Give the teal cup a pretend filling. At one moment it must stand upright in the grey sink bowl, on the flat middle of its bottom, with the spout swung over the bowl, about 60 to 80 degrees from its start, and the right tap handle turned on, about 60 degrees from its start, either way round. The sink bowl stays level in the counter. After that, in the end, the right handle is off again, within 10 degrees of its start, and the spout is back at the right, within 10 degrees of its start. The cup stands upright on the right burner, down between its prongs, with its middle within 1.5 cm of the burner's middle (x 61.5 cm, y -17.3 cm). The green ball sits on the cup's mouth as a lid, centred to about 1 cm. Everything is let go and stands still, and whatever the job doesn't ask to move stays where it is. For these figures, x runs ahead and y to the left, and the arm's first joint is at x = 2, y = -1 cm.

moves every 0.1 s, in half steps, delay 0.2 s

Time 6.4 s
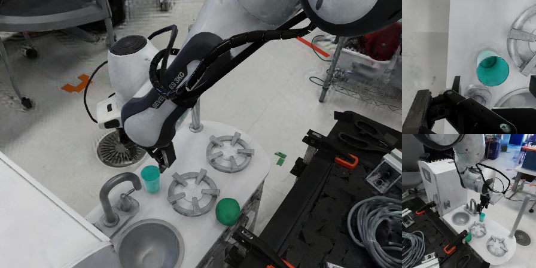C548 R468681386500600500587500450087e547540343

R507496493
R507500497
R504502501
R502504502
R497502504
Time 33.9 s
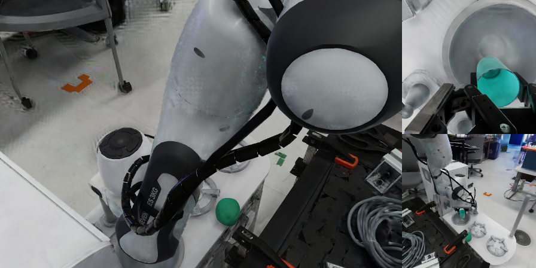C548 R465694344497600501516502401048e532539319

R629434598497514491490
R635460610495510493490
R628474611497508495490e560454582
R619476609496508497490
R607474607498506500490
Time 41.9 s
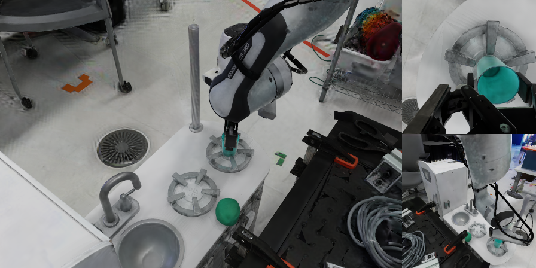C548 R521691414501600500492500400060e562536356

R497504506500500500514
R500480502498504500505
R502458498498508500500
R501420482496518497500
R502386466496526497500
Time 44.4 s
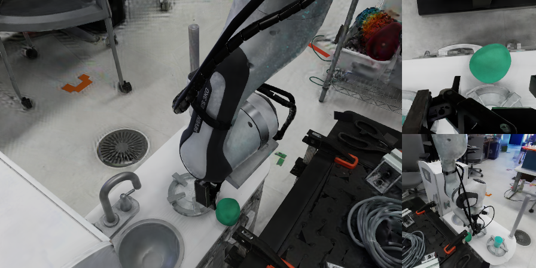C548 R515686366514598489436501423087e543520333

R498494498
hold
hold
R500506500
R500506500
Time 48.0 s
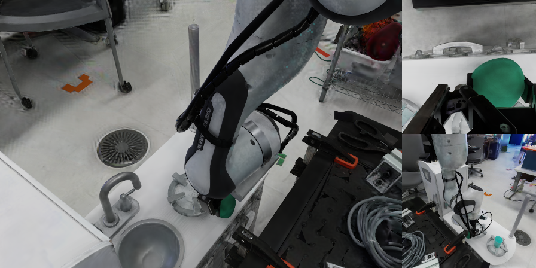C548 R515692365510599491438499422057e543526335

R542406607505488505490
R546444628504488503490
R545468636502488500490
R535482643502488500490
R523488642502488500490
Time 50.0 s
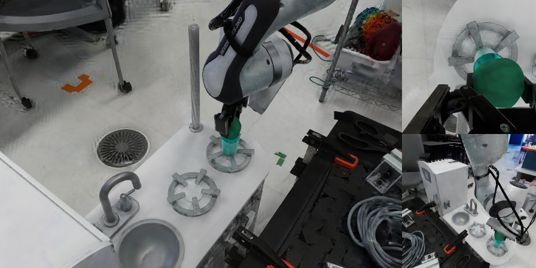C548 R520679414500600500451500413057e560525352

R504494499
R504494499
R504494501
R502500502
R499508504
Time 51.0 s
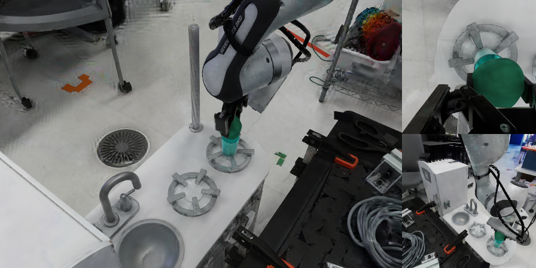C548 R520678414501600499450500413057e560525352

R497520506502500500530
R497520506502500500530
R497518506502500500523
R497516506502500500514
R497512506502500500505
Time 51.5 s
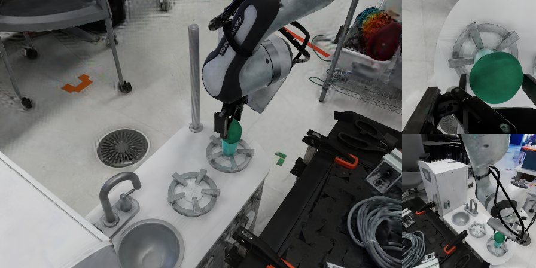C548 R520679415501600499450500413078e560525352

R497492506
R497472504
R498434502
R498400498
R498374477500488500500
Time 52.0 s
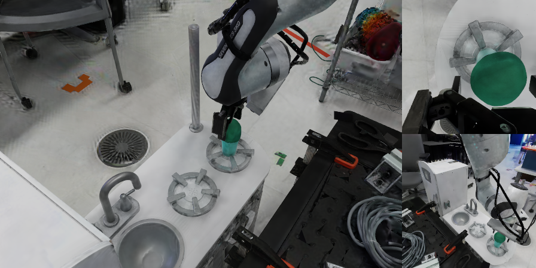C548 R520680416501600500450500413087e560526352

R501358451496474499500
R501372425494460497500
R501390407494448497500
R500410396494444499500
R501424394494442499500
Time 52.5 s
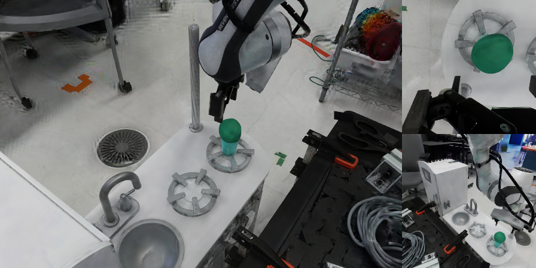C548 R516664416500600502461502408087e561514349

R504436409494452499500
R507446426496460501500
R510458447498474502500
R513468460498484502500
R512474470498490502500
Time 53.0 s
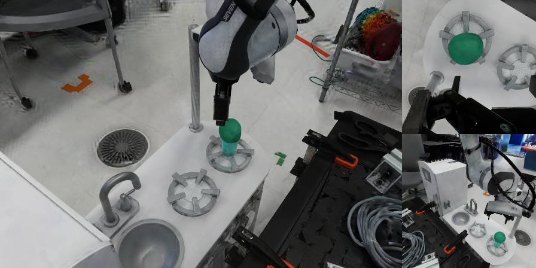C548 R514654404501600501489501401087e563503344

R511476474498492502500
R509478475498494502500
R508478477498494502500
R508480477
R507486481
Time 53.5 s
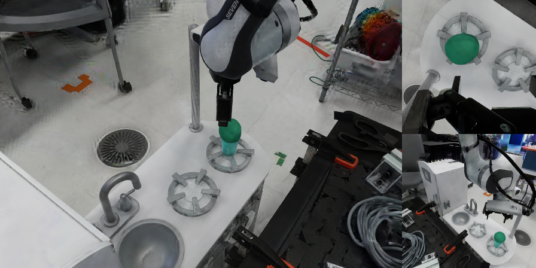C548 R514653403502600500492501400087e564501343

R506494487
R505500495
R502504500
R499506504
R495506503
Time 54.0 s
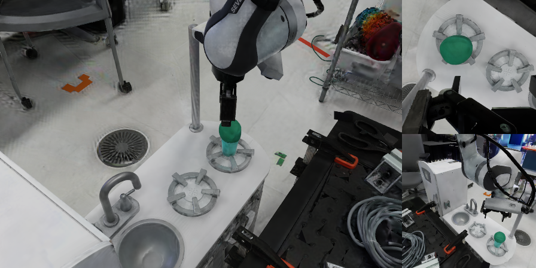C548 R516650400501600499494499400087e565498342

R493504503
R493504503
R495506503
R497506504
R497506504
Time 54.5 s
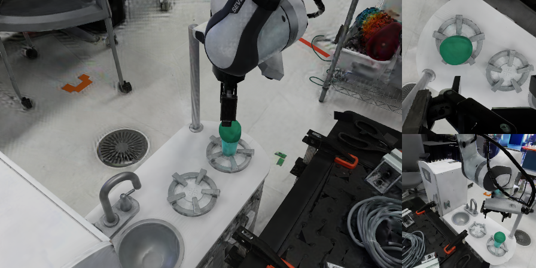C548 R516650400501600499494500400087e565498342

R497506504
R497506504
R497506504
R497504504
R497502504
R497500504
R497500504
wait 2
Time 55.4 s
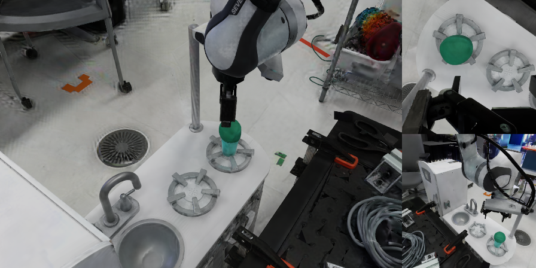C548 R515651400501600500493500400087e565499342

hold
hold
hold
hold
hold
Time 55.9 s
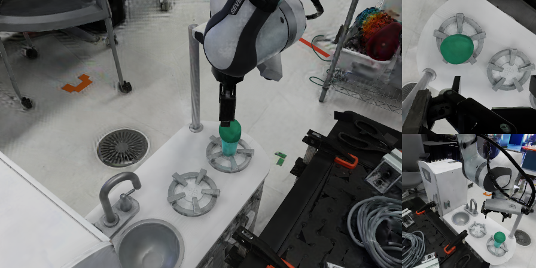C548 R515651400501600500493500400087e565499342

done
